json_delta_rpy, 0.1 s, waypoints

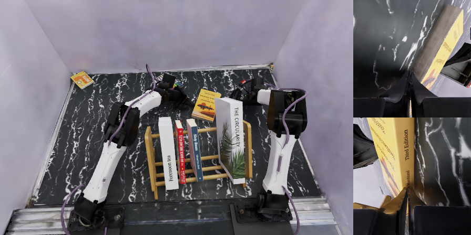R 477 -221 18, 37 77 -51, -21 -47 -86, 0. L 512 -87 10, 33 -70 -63, 29 -57 77, 0. Camera -119 4 830, 56 -1 -83, -4 -100 -2

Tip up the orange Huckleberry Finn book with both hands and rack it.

{"right": {"position": {"x": -3.3, "y": 16.3, "z": -13.4}, "rotation": {"roll": 0.2, "pitch": 0.9, "yaw": 2.0}}, "left": {"position": {"x": -1.8, "y": -5.4, "z": -11.9}, "rotation": {"roll": 0.9, "pitch": 0.2, "yaw": 1.1}}}
